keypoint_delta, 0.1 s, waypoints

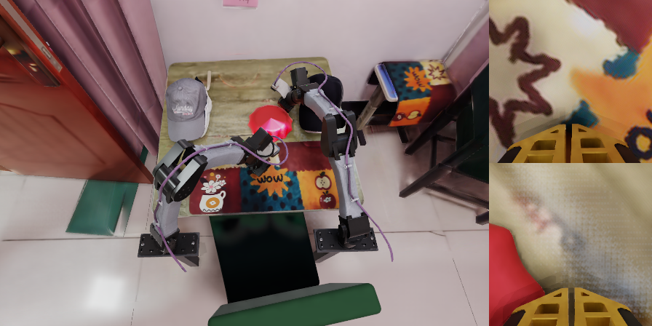R 150 932 792, -36 80 49, 63 -18 75, 0. L 51 936 467, 33 92 20, 64 -7 -76, 0. Camera 951, -2 89 46, 100 2 0

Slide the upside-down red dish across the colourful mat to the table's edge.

R497498478500500502500499502 L495508509499500504498499503
